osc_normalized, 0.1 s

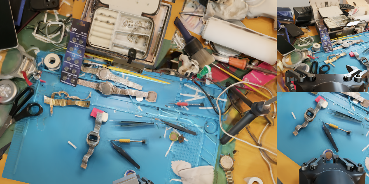R 302 0 27, 24 20 -95, 65 -76 0, 18. L 306 324 124, 79 -24 -57, -29 -96 0, 103. Camera 355 0 770, 21 7 -98, 34 -94 0

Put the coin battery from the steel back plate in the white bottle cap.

[0.000, 0.000, 0.000, 0.000, 0.000, 0.000, 0.75, 0.000, 0.000, 0.000, 0.000, 0.000, 0.000, -1.00]
